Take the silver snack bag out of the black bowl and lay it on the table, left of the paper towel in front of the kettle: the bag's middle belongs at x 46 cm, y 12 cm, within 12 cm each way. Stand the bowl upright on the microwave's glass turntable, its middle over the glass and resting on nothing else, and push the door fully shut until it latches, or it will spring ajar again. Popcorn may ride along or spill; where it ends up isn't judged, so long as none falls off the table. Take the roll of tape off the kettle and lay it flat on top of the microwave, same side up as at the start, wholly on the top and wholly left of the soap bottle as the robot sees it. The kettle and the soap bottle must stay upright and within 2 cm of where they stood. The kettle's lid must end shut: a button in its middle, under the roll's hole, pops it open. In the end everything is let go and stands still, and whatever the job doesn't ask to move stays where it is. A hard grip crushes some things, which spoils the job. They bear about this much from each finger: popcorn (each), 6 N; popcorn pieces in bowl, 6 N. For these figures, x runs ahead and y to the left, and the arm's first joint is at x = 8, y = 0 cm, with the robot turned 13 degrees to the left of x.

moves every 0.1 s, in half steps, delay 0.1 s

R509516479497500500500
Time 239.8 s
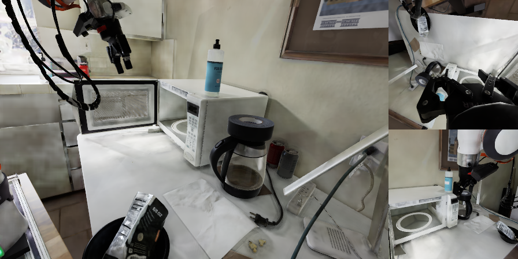C522 R440523429534594492441528576089e379440322

R516530457495498503500
R531554422491498505500
R542570396489494507500
R550580373488492506500
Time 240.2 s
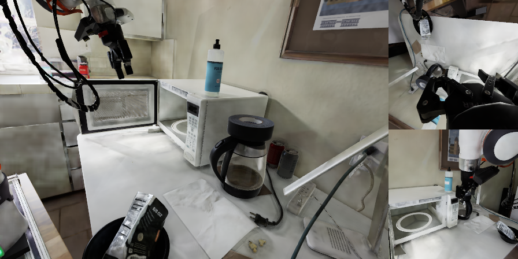C522 R443530421531594487441530574089e379440321

R551586362488492506500
R552586355488490506500
R555586354488490503500
R557586354488490503500
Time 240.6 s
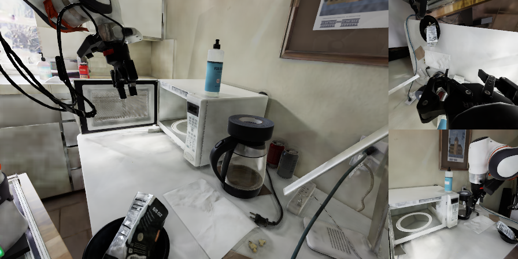C522 R452547399526594479437533570089e378441317

R556586356488490503500
R555586357486490504500
R554586359486488504500
R555586360486488504500
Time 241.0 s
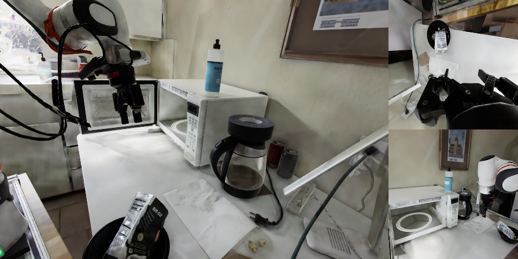C522 R459559380523593472435536567089e377441316

R554588361485490506500
R553588366487490507500
R552590373485490509500
R546578394488492508500
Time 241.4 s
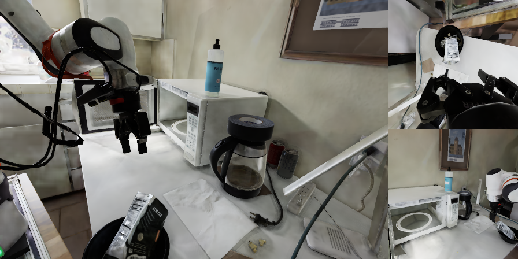C522 R467574357522591465431540561089e382440320

R539568413491492508500
R527544450495494506500
R517524475498494503500
R512508494499494502500
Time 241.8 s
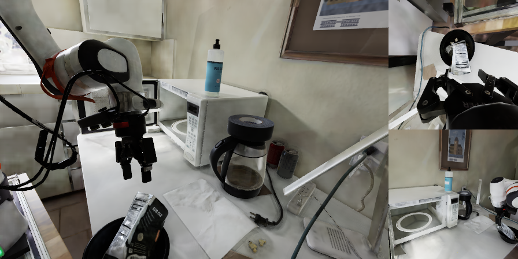C522 R470581348519591462430539559089e388439324

R513498500
R513494500
R514494501
R513494500
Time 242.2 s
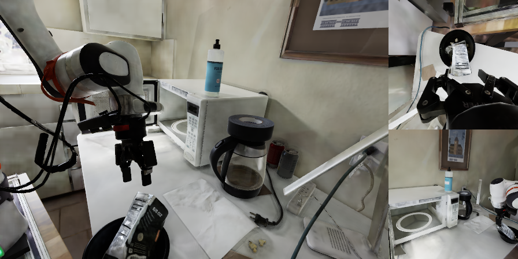C522 R470581348519591462429539558089e389439325

R508496499
R504498498
hold
hold
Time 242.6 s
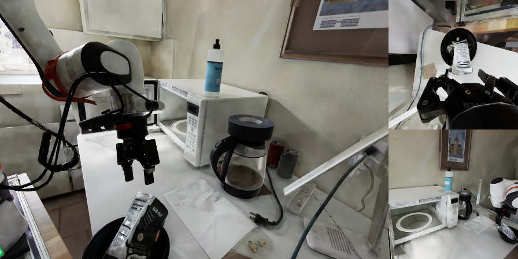C522 R471581348520591463428539557089e389439325

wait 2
R500522490500502500500
R501546480497504500500
R500560474497506500500
R496568476499508502500
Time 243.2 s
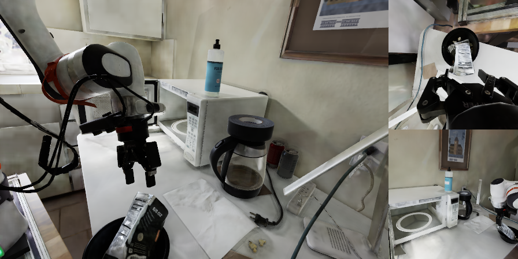C522 R473584346521590462428541556089e393439327

R495564483500508503500
R500558487500506503500
R506554489
R509552489501506498500
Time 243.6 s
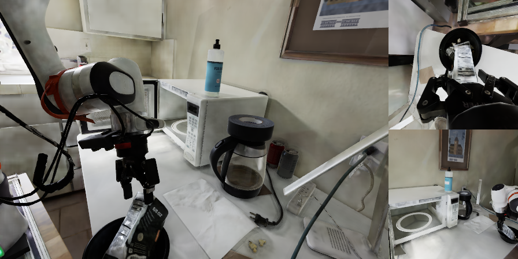C522 R472592342519590461427540556089e402439330

R507540495501506498500
R504526501501506498500
R503514505501506498460
R502506507501506498460
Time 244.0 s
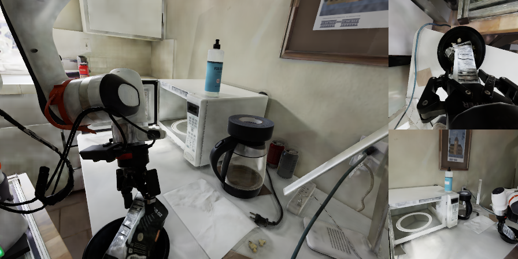C522 R473596341518590461427539557082e409440331

R501504506500506497460
R499504504500506497460
R501480508501504498460
R501454511501502498460
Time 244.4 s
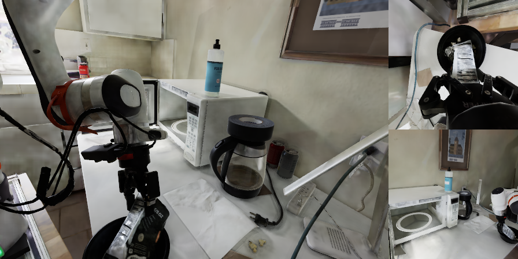C522 R474596341519590461429540558078e408440331

R503416518
R502380520
R499370517
R493374512
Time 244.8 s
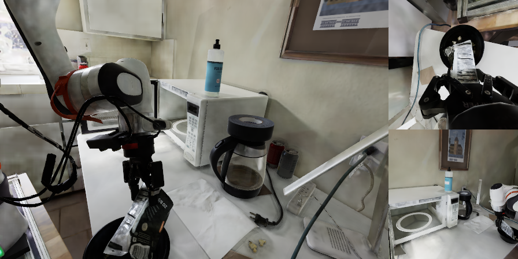C522 R477586344518591461430539560078e400439329

R485410503
R481446498
R477476494
R472492493499498507490
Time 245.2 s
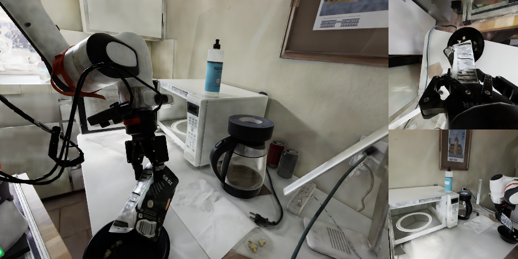C522 R478575346521590461431542559078e388439325

R474496494499500507490
R475494496499500507490
R481492498
R487492497
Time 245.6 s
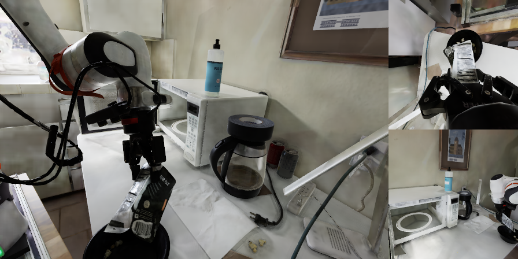C522 R476575345519590461430540559078e387439324

R494494498
R497498498
hold
hold
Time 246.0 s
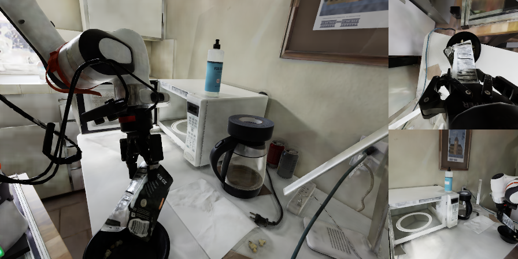C522 R475574345519590461429540558078e385439323

hold
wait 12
R504500501
R504498501
R504498501
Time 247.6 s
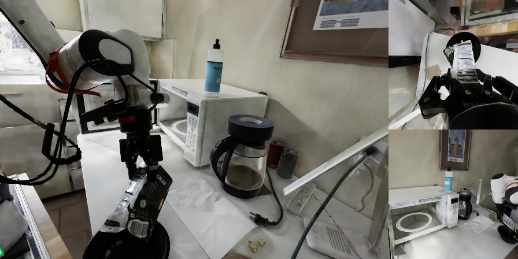C522 R474575345518590461429540558078e385439323

hold
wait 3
R491508524494496501490
R483514548488492503490
R467526589478486505490
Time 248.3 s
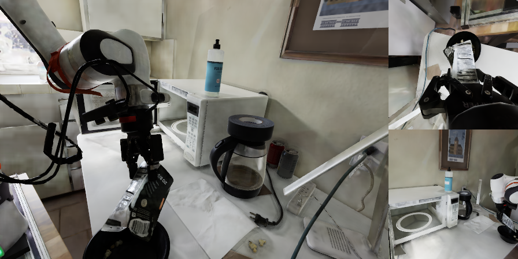C522 R474575346519590460428540557078e387439325

R457534622469484506490
R447544647465482508490
R444550660461480510490
R443556664460480512490
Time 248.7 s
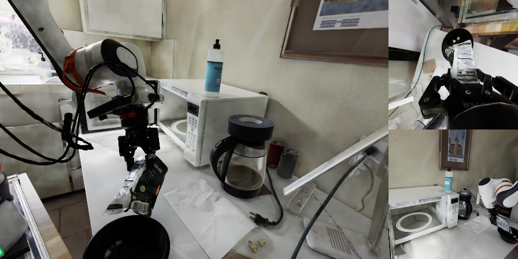C522 R467579365522583449422547541078e398440335

R445560666460482512490
R448562665458482510490
R453564665458480510490
R463578647461482507490
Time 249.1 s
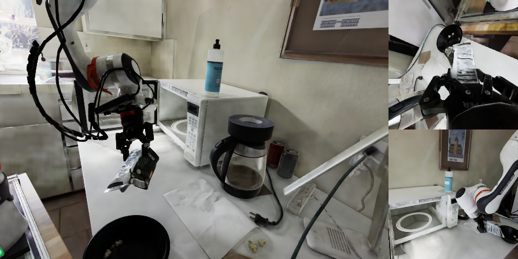C522 R457585388524573436415547523078e416448353

R472592628466484504490
R490600584477490500490
R501600547486496499490
R511582522492498497490
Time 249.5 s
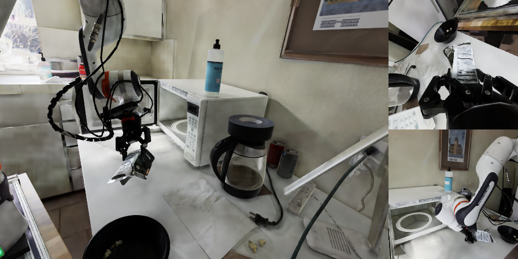C522 R452601403525566429412546511078e429463372

R515562510495498493490
R515534510498498493490
R510514513501496493490
R507500513501496493490
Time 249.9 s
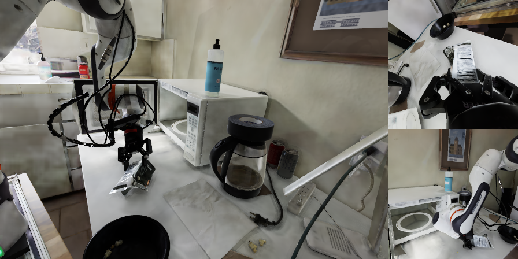C522 R453607402523564427412545512078e433469377

R507496511502494491490
R507498508501494493490
R507498508501496493490
R503498505501496493490
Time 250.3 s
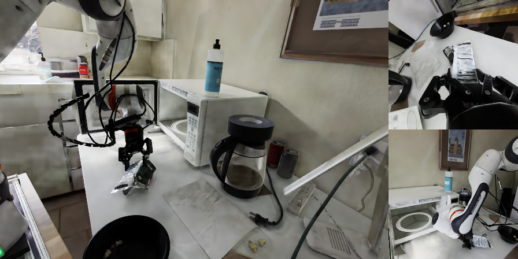C522 R453607404525564428412547511078e433470377

R503498502
hold
hold
hold
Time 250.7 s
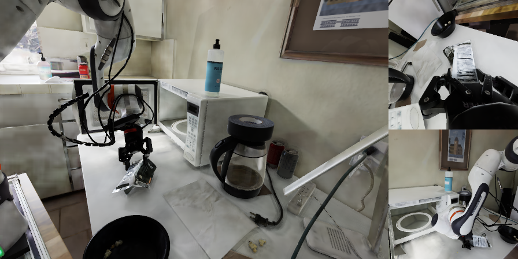C522 R454607404528564428413549510078e432470378

hold
hold
hold
hold
R498498499499500502514
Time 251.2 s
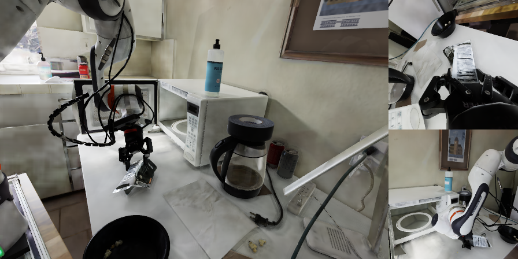C522 R454607404528564428413549510078e432470378

R498498499499500502511
R498498499499500502511
R498498499499500502510
hold
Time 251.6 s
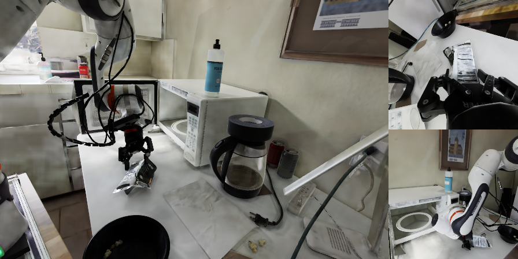C522 R454607404528564428413549510089e432470378

hold
hold
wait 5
R497474508502504497500
R495448516505508491500
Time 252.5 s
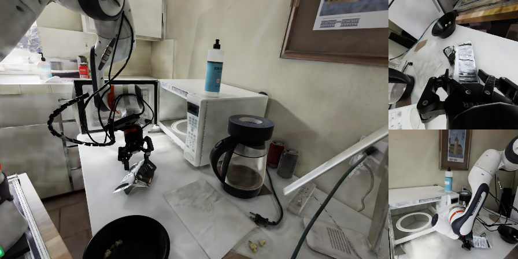C522 R454606404528563428413549509089e431469377

R490404528511514483500
R483366538514520476500
R483350515519528467495
R483348489522532456495
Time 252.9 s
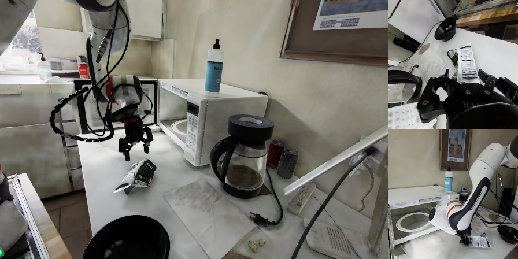C522 R453592409529564429419556517087e427463373

R493406425522532456488
R499464369521530458492
R505514330520530462485
R510542314521528463492
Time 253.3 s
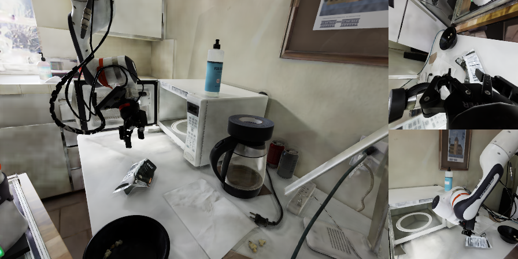C522 R453582398531563429435569532073e420453364

R516546313523526462485
R519544318523524462492
R517538327524522463486
R517536334524520463492
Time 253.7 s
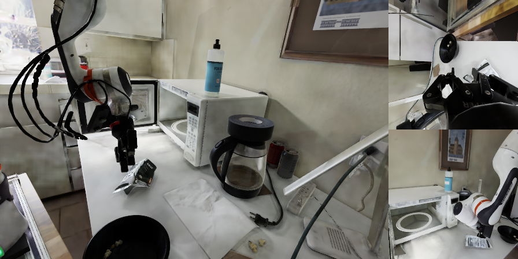C522 R456590370532562429453576545056e417447355

R513528362522516469489
R510524385521514473500
R505512433517508482500
R502504468514504488500
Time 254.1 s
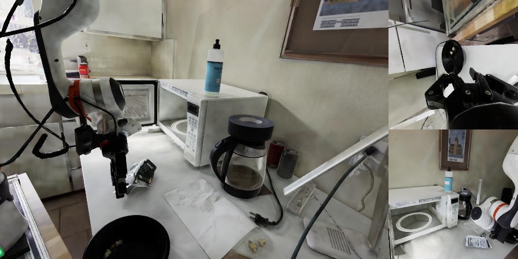C522 R458594351535562430466578552045e415445349

R501500493512502492500
R503498502511500493500
R503498502509500495500
R502500504508500496500
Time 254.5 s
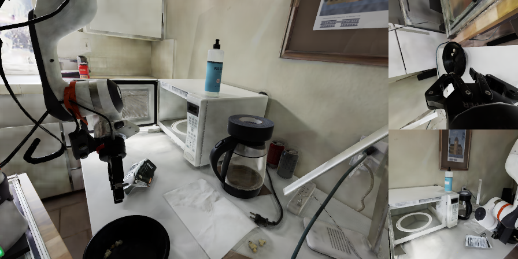C522 R458594350536563431468578554045e415444348

R500498500507500498500
hold
hold
hold
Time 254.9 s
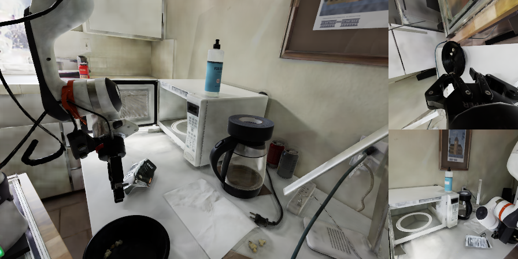C522 R458594350536564433469577556045e413444347

hold
hold
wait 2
R500520500
R500538497
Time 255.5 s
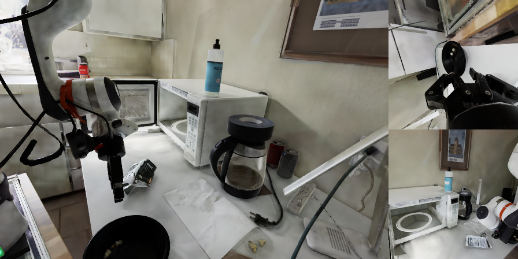C522 R458594350537564433469576557045e413444347

R504550485
R507556475
R511556467
R516554464
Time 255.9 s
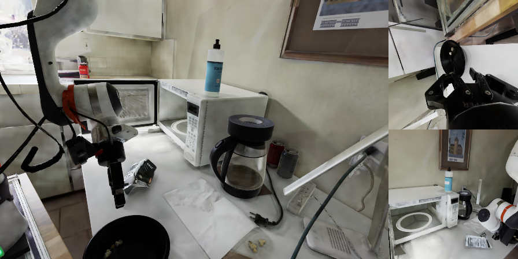C522 R459599347538564434469577557045e418446348

R517552465
R519552467
R513542480
R509532492
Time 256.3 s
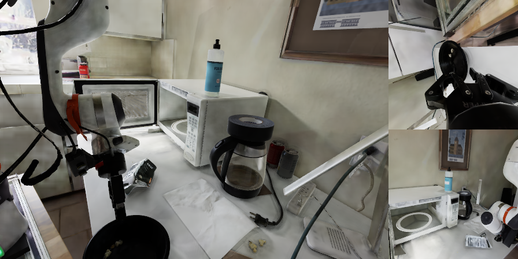C522 R461604341537564433469577556045e423448350

R506522502499502502460
R505516507500502500460
R505514507500502500460
R505512504500502500468
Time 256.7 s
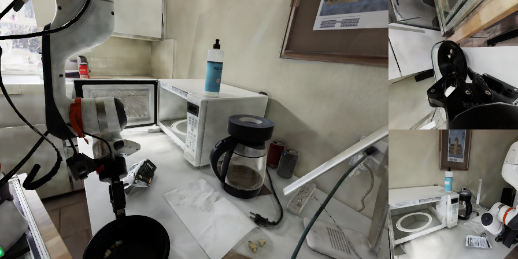C522 R462606341537564433469576557022e426449351

R502510501499500502478
R501506498499500502488
R500502497499500502492
R500502497499500502492
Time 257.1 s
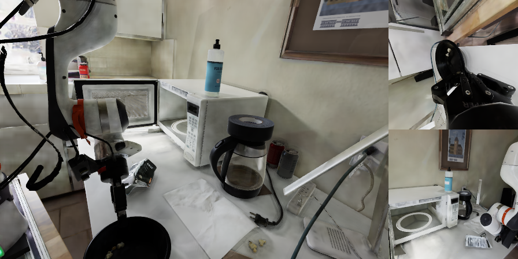C522 R462606341537564433469576557009e427450352

R500502497499500502492
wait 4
R497480500
R499458502
R496422512
R493386522
R491358531
